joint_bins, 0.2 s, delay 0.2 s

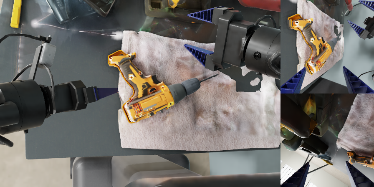R joints -4 -23 16 -123 -40 69 17, 340 -52 136, 42 51 -75, -87 -2 -50, 68. L joints -37 84 -92 -112 19 -27 -12, 204 144 129, 22 -84 -50, 3 -50 86, 70. Camera 149 202 846, 7 -19 -98, -2 -98 19

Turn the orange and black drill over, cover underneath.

done
